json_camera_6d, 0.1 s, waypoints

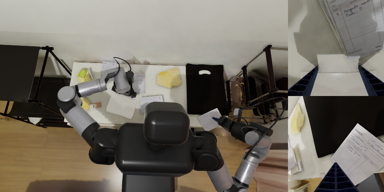R 413 131 1133, -40 -33 86, 72 46 51, 0. L -120 -8 1232, 1 23 97, 95 29 -8, 86. Camera 1189, 1 -30 -96
{"right": {"position": [0.413, 0.131, 1.133], "rotation": [0.565, -0.824, -0.054, 0.723, 0.462, 0.514], "gripper": 0.000}, "left": {"position": [-0.120, -0.008, 1.232], "rotation": [0.297, -0.930, 0.215, 0.955, 0.288, -0.075], "gripper": 0.086}}

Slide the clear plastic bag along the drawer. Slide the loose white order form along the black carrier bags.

{"right": {"position": [0.412, 0.131, 1.133], "rotation": [0.557, -0.829, -0.044, 0.727, 0.461, 0.509], "gripper": 0.000}, "left": {"position": [-0.120, -0.008, 1.232], "rotation": [0.297, -0.931, 0.211, 0.955, 0.288, -0.074], "gripper": 0.086}}
